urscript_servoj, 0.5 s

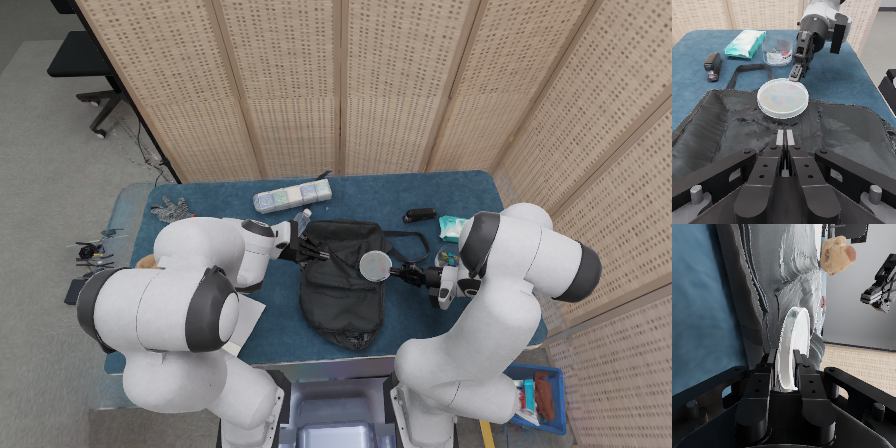R joints -23 18 -3 -154 81 108 53, 359 -196 76, 31 88 -35, 12 33 94, 15. L joints -30 -5 22 -155 -78 126 99, 376 41 169, 4 -82 -57, -100 -5 0, 1. Camera -96 2 1160, 51 0 -86, 0 -100 0
servoj([-0.3948, 0.3201, -0.0589, -2.6866, 1.4137, 1.8891, 0.9264]) # right
rq_move(210) # right
servoj([-0.5153, -0.0808, 0.3828, -2.7049, -1.3696, 2.1982, 1.7219]) # left
rq_move(251) # left

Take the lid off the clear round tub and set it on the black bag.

servoj([-0.3953, 0.3718, -0.0552, -2.6652, 1.4283, 1.8925, 0.8938]) # right
rq_move(254) # right
rq_move(254) # left
